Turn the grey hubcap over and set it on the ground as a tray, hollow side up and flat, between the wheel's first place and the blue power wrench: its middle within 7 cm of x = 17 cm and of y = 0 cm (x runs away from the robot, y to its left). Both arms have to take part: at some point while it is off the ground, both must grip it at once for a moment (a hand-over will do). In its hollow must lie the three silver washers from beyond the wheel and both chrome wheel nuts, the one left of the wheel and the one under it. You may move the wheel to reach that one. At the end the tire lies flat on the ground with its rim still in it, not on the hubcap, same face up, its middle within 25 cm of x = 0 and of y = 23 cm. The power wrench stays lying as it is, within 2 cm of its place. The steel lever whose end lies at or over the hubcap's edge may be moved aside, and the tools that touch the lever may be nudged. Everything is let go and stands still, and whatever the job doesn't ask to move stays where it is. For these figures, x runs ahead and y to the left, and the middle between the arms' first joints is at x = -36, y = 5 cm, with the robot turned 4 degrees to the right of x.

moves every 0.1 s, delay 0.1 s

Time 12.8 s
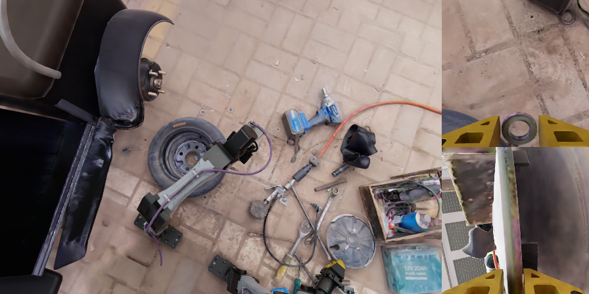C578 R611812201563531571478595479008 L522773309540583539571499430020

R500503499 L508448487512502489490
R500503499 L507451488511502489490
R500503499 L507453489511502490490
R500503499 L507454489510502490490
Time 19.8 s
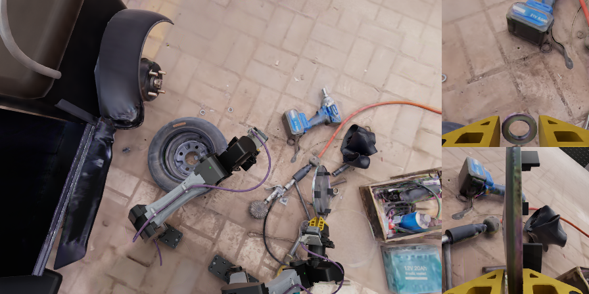C578 R582779245517519597583445496007 L525757303550572547569499428020

R475481531503487473494
R478479528504488474494
R476477531506487472494
R478477533507488470494
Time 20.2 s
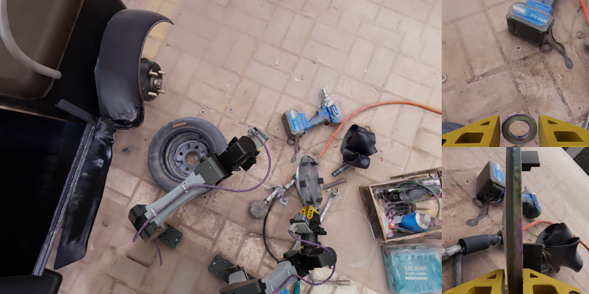C578 R575782253510522597576436507007 L525757303550572547569499428020

R480477529508489472494
R478479532509488471494
R479482533509488471494
R481484530509489473494
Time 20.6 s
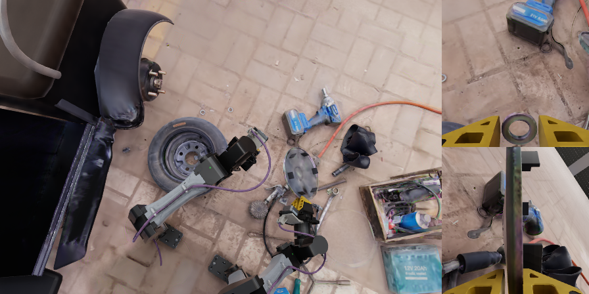C578 R568783262505522597564424514007 L525757303550572547569499428020

R477484532510489473494
R477483533512489472494
R479481532512489473494
R478481533513489473494
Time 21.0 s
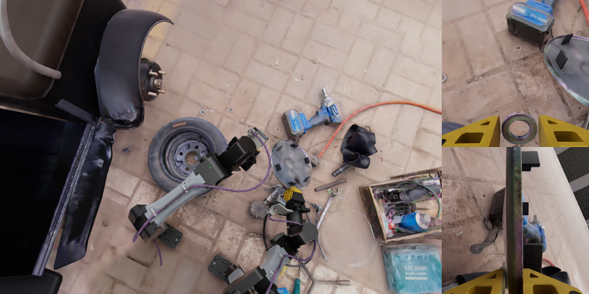C578 R561787271500523597550416520007 L525757303550572547569499428020

R477480534514489471494
R479479532514490473494
R477479533515489473494
R480476533516490474494
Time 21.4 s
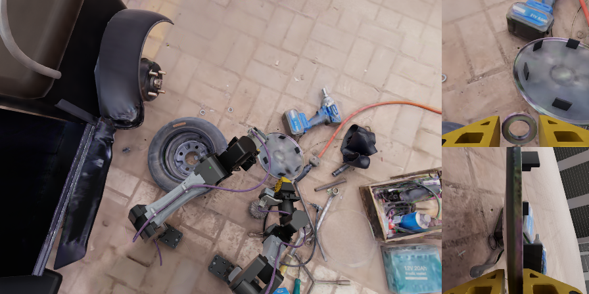C578 R553792280495524597534409524007 L525757303550572547569499428020

R481474533516490474494
R488467526516491478494
R492462525518492479494
R493460526519493481494
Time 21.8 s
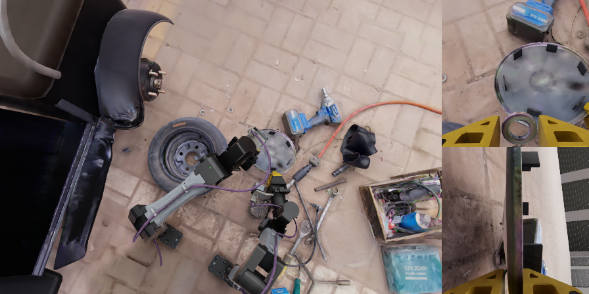C578 R547797285491526596521406527007 L525757303550572547569499428020

R491462527518492482494
R489463525517492484494
R493461522517492485494
R494461521517493485494
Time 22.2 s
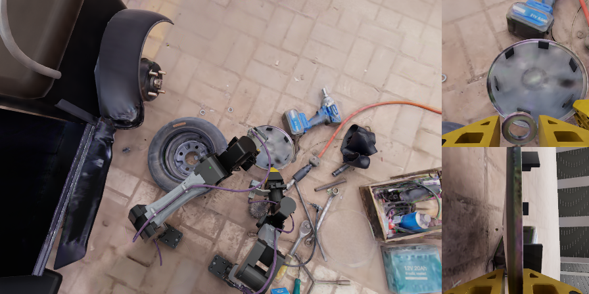C578 R544798289490526596512404527007 L525757303550572547569499428020

R494462520517493486494
R493462520517493487494
R492462521517492487494
R494461519517493488494
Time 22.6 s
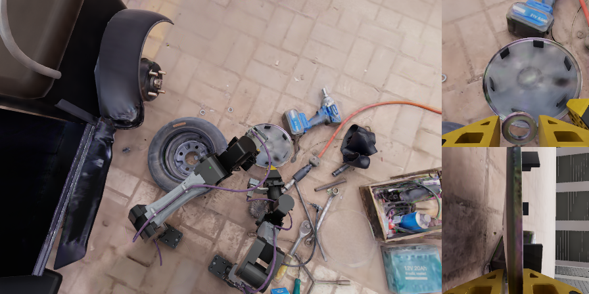C578 R543799291489526596507404527007 L525757303550572547569499428020

R496460517517494489494
R497460514517494491494
R498459514517494491494
R497460514517494491494
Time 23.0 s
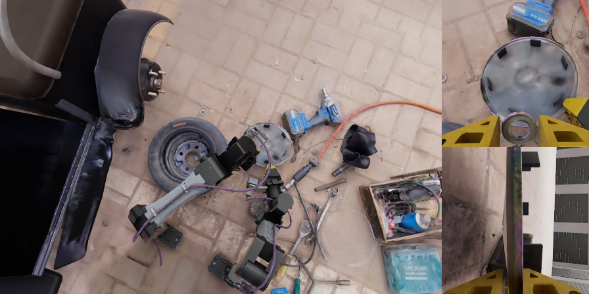C578 R543799292489526596505404527007 L525757303550572547569499428020

R497460514517494492494
R497462512516494492494
R495469508513495494494
R496478504510496495494
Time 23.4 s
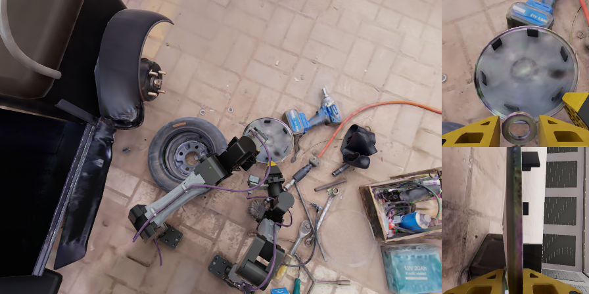C578 R543794295487519597500402520007 L525757303550572547569499428020

R497485502507498497494
R499489501505499498494
R501493501503500499494
R501497500
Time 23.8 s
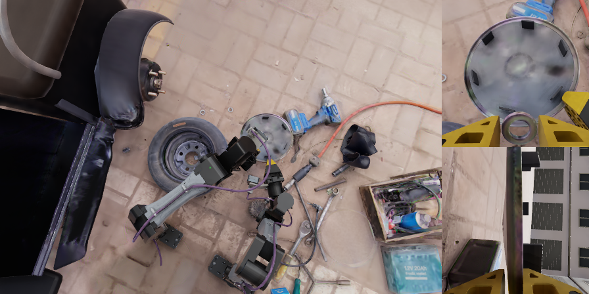C578 R542790296485513598496401513007 L525757303550572547569499428020

hold
hold
R501502500
R501502500
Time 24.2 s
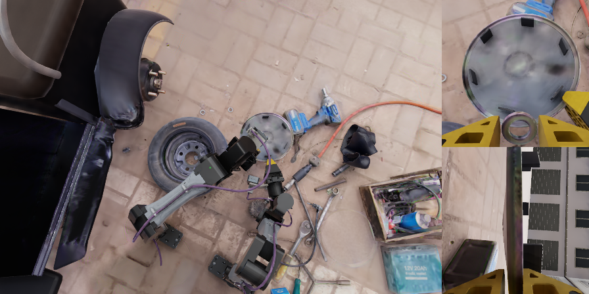C578 R542789296484512598496401511007 L525757303550572547569499428020

R501502500
R501502500
hold
R501502500
R501501500
hold
L507509510499500502490
L515517519497500503490
L522525528496500505490
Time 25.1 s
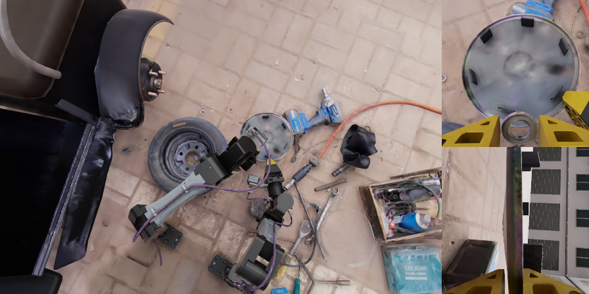C578 R542789296484512598496401512007 L526757304550572547569500428020

L519523524496500504490
L516525524496501505490
L517523524495501504490
L524524530495502504490
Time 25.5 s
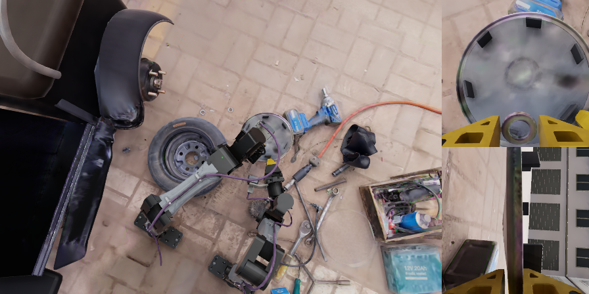C578 R542789296484512598496401512007 L531764311546576545570501428020

L518523522495502503490
L516529520494502505490
L516530520493502506490
L522530527494502505490
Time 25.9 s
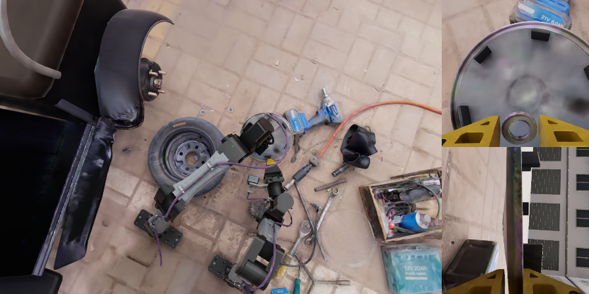C578 R542789296484512598496401512007 L537770318544579543570500428020

L516540522492501507490
L509548515490501510490
L503549506488501511490
L500548501489502511490
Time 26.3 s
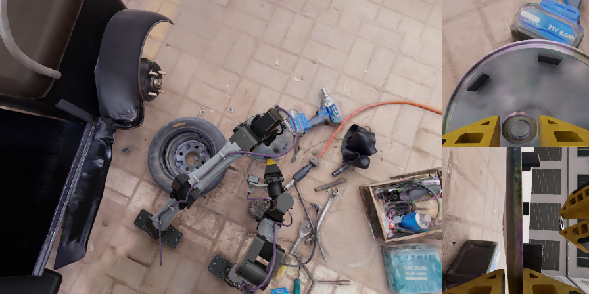C578 R542789296484512598497401512007 L544778326540582540570501428020

L495538497490502509490
L494527497492501506490
L497516499495501503514
L499512501497501502513
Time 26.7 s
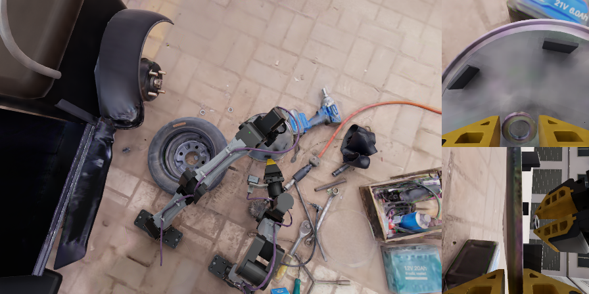C578 R542789296484513598497401512007 L543785325535587535569501428021

L499512501497501502511
L499513501497501502500
L499513501497501502500
L499512500497501502500
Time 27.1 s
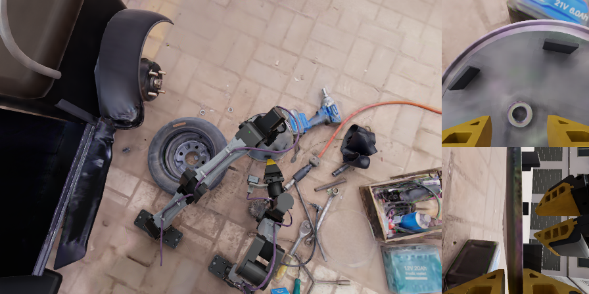C578 R542789296484513598497401512007 L543787326534588533569501428032

L497492500501500498500
L496471499504498493500
L495465499506498492500
L488457503505493491500
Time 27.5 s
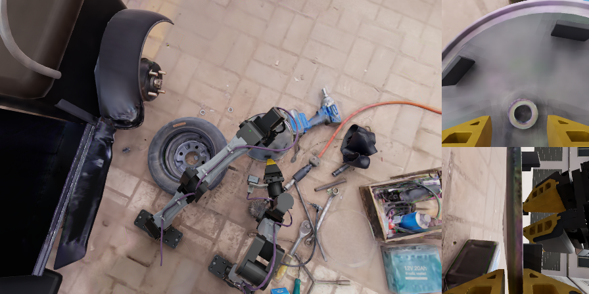C578 R542789296484513598497401512007 L542790325532590530569500428032

L483454506504489491500
L475462507501485493492
L471473505498484496492
L471481501496484499500
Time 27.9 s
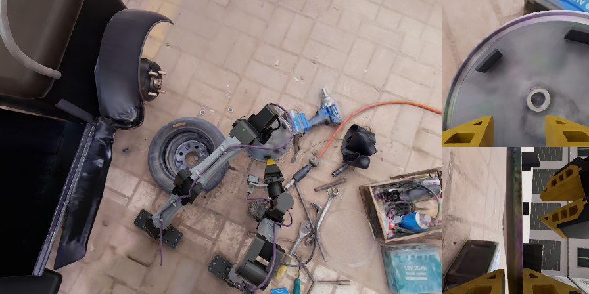C578 R542789296484513598497401512007 L537783327533588534575497433027

L478484498497488500500
L480483496498490500500
L483481497499491499500
L483479499500491499500
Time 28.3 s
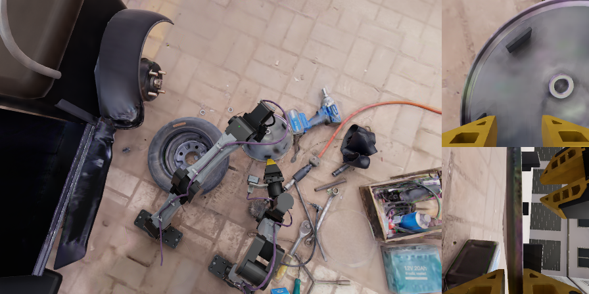C578 R542789296484513598497401512007 L532784328528591531581495441025

L483479500501491499500
L484477500501491499500
L485476500502491498500
L485476500502491498500
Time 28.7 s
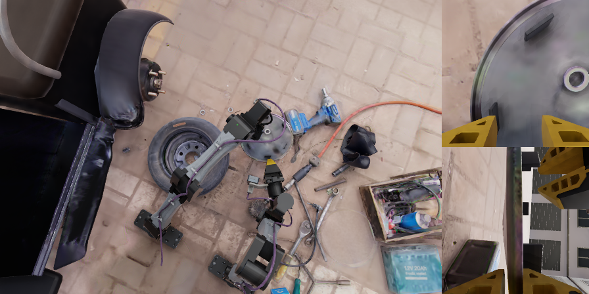C578 R542789296484513598497401512007 L528785328525592529584494446025

L487477500502493498500
L489476499503494498500
L491476498503496498500
L493475498504496498500
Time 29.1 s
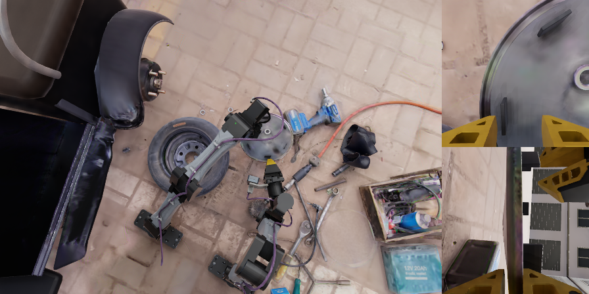C578 R542789296484513598497401512007 L526785328524593528586493449025

L494475498504497498500
L494475499505497498500
L495476500505497498500
L496481501504498498500
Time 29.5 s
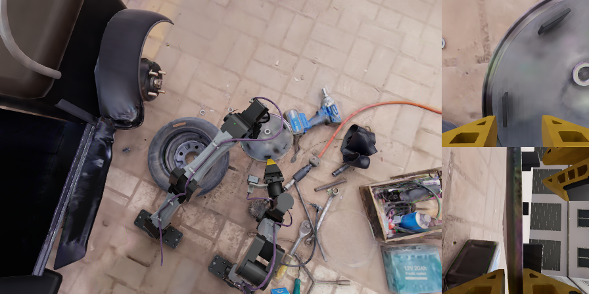C578 R542789296484513598497401512007 L525783327524592529587493450025

L497492501
L499503501
L499507501
L500507501
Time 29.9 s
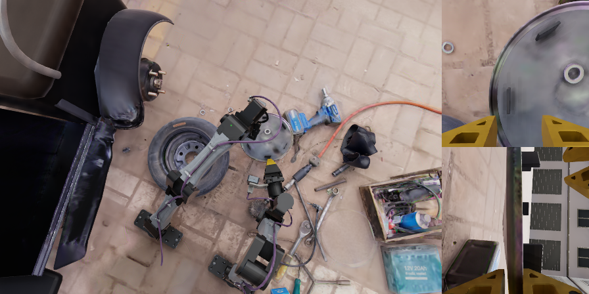C578 R542789296484513598497401512007 L525777327526591533587492451025

L500507501
L500507500
L501507500
L501507500
L501507500
L500507500
L501507500
L501505500
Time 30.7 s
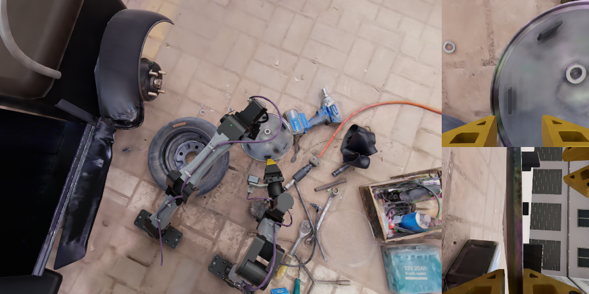C578 R542789296484513598497401512007 L524778327525591533587493452025

L501503501
L501503501
L501503501
L501503501
L501503501
L501503501
L501503501
L501502501
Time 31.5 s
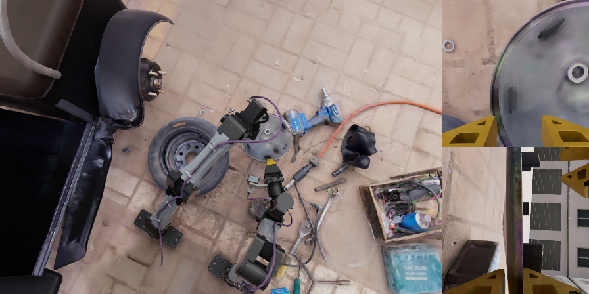C578 R542789296484513598497401512007 L524779327525591532587493452025

hold
hold
hold
L495505505500505500500
L491510509500510500500
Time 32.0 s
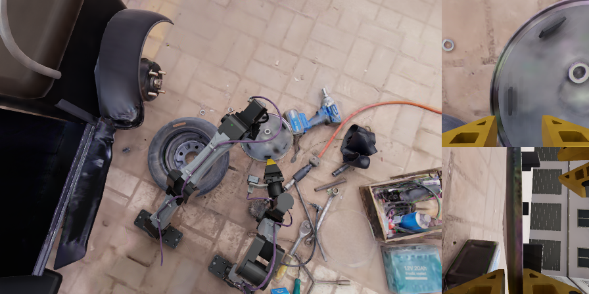C578 R542789296484513598497401512007 L524780328525592532587494451025

L489510509500511500500
L493502508501511497500
L501494504502511495500
L505491500502511494500
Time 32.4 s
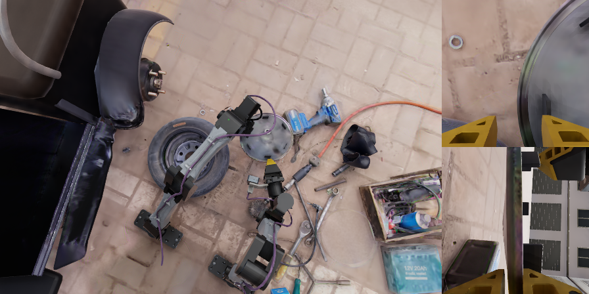C578 R542789296484513598497401512007 L519788331521594528584497447025

L506486498503509494500
L505486497503506494500
L505486495502505494500
L506485494502504494500
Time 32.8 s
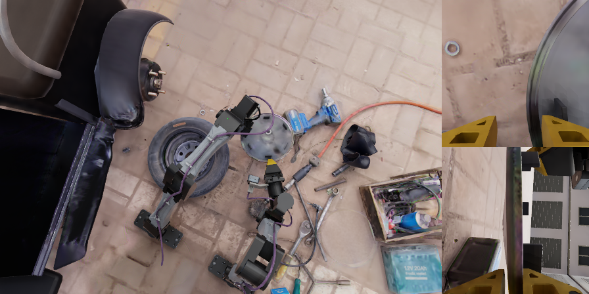C578 R542790296486514598497401513007 L519792333523593527581497442025

R499498500 L506486493502504494500
R499497500 L506485493501503494500
R498497500 L506483492501503495500
R498496500 L506483492500503495500
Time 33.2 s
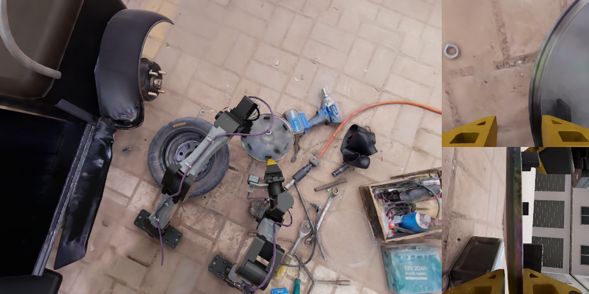C578 R542790296486514598497401514007 L519793333524593528581497442025

R498496500 L506483492500503495500
R498496500 L506483492500503495500
R499496500 L506483492500503495500
R498497500 L505484493500503495500
R498498500 L504486494500503496475
R499502500 L503490495500502497475
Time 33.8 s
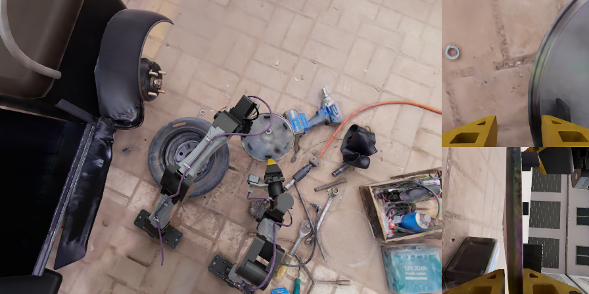C578 R542789296485512598496401511007 L519790333527592528581495441016

R501505500 L502495497500501499491
R503507500497502501494 L500497499
R503507500497503501494
R503507500497502501494
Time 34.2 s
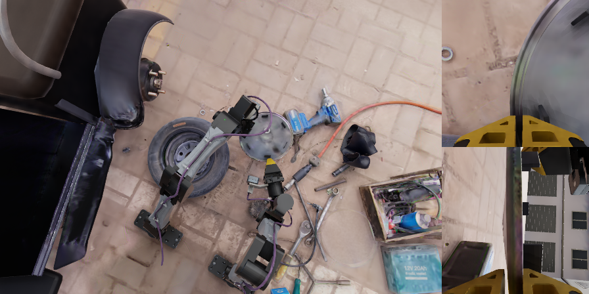C578 R541787296483510598495401509007 L520789332530592527580492440000

R503507500497502501494
R503507500497502501494
R502507500497502501494
R502506500497502501494 L499498500
R501504500 L498498501
R500502500 L498498501
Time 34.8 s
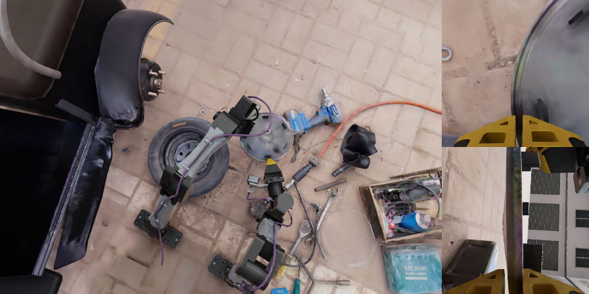C578 R542789296485512598496401512007 L520789331529592527579492440000

L499498502
L499498502
R499498500 L500498501
R499498500 L500497502
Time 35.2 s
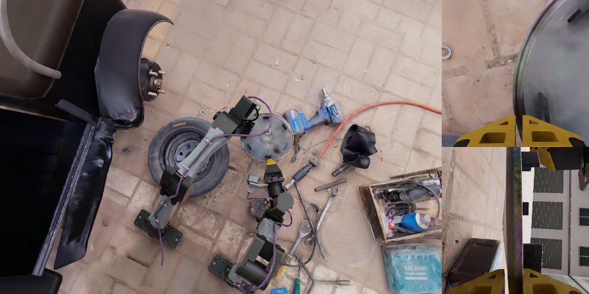C578 R542790296485514598497401513007 L520789331529592526579492440000

R499498500 L500498502
R499498500 L500498502
R500498500
R500498500
R500498500
R500498500 L502493500501498500521
R500498500 L504486498500495500521
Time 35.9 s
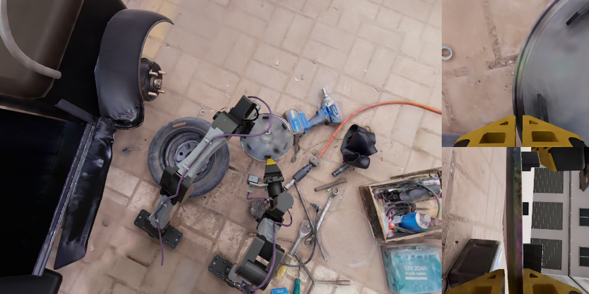C578 R542790296485514598497401513007 L520788331529592527579493440002

L509488495500490500515
R500498500 L512499492498486501500
L507515491495488503500
L502525494494490504500
